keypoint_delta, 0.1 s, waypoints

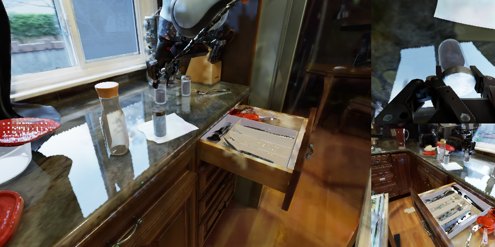R -89 205 676, -27 94 21, -67 -3 -74, 44. Camera 321, 0 47 88, 100 0 0

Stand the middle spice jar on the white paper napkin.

R469505412472498474528501533
